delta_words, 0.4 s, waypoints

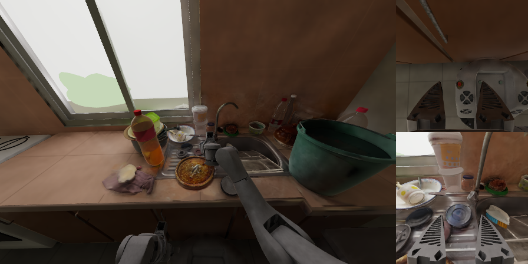R 56 517 608, 2 57 82, 100 1 -3, 108. L -196 859 152, 0 99 17, 100 0 -2, 119. Base. Camera 556, -2 55 84, 100 3 0

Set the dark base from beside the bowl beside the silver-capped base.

R left 11 down 28 away 25 tipnear 1 cw 2 tipleft 1 open 1 L right 0 tipaway 0 B500500500
